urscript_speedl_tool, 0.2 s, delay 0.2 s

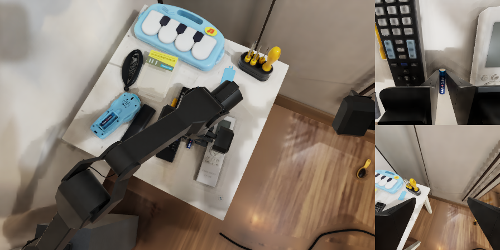R 332 462 173, 9 63 78, 99 -1 -11, 86. L 13 749 175, -6 100 3, 93 7 -36, 8. Camera 762, 0 96 26, 100 0 0

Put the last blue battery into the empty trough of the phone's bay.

speedl(in_tool([0.000, 0.000, 0.000, 0.00, 0.00, 0.00]), a=5) # right
rq_move(0) # right
speedl(in_tool([-0.007, -0.074, -0.150, -0.05, 0.11, 0.09]), a=5) # left
rq_move(255) # left
